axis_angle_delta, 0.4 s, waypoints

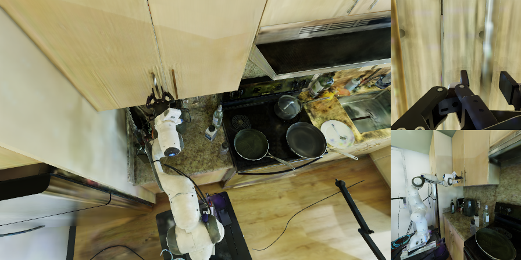R 667 18 723, 100 -5 -1, 5 100 0, 41. Camera 54 12 1446, 42 -13 -90, -31 -95 0

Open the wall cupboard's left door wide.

position: 0.0 0.0 0.0; rotation: -0.27 0.89 0.37 0.1; gripper: 0.0
